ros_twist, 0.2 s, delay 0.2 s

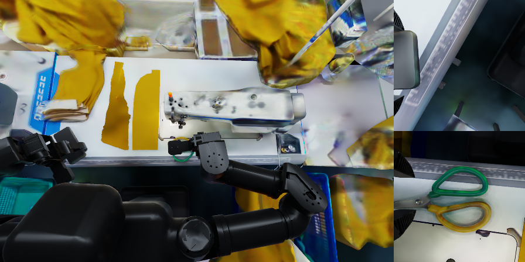R 270 -271 60, 3 0 -100, 99 11 3, 45. L 251 257 33, 5 3 -100, -50 87 0, 82. Camera 153 -199 930, 22 -7 -97, -1 -100 7

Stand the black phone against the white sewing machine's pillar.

right_twist: {linear: {x: -0.003, y: 0.041, z: 0.024}, angular: {x: 0.12, y: -0.09, z: 0.19}}
right_gripper: {position: 0.046}
left_twist: {linear: {x: -0.008, y: -0.053, z: 0.018}, angular: {x: -0.17, y: 0.00, z: -0.12}}
left_gripper: {position: 0.041}
